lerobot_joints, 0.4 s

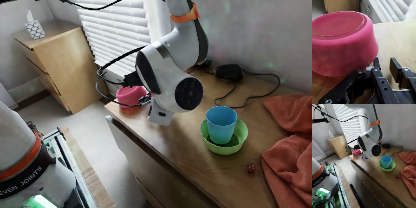R joints -1 27 -5 -144 92 120 4, 413 138 20, 18 83 -52, 98 -16 8, 24. Camera 124 -398 450, 38 69 -62, 79 -59 -16
{"j1.pos": -0.7, "j2.pos": 26.6, "j3.pos": -5.1, "j4.pos": -143.7, "j5.pos": 92.3, "j6.pos": 119.7, "j7.pos": 4.4, "grip.pos": 27}

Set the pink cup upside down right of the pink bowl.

{"j1.pos": 0.8, "j2.pos": 20.5, "j3.pos": -6.7, "j4.pos": -146.8, "j5.pos": 88.5, "j6.pos": 125.3, "j7.pos": 12.9, "grip.pos": 27}
